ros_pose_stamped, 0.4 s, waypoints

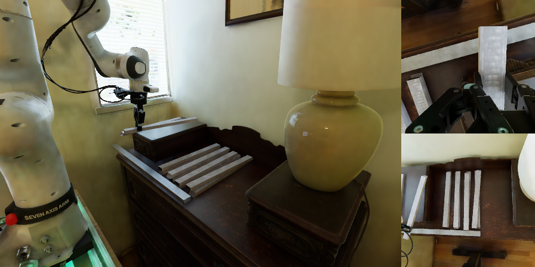R 392 285 169, -13 2 -99, 25 97 -1, 33. Camera 5 -563 463, 64 69 -35, 73 -68 -1
pose: {position: {x: 0.3925, y: 0.2847, z: 0.1691}, orientation: {x: -0.124, y: -0.990, z: -0.004, w: 0.067}}
gripper: {position: 0.0325}

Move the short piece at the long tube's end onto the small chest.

pose: {position: {x: 0.4093, y: 0.3359, z: 0.1317}, orientation: {x: 0.001, y: -0.997, z: 0.001, w: 0.071}}
gripper: {position: 0.0000}
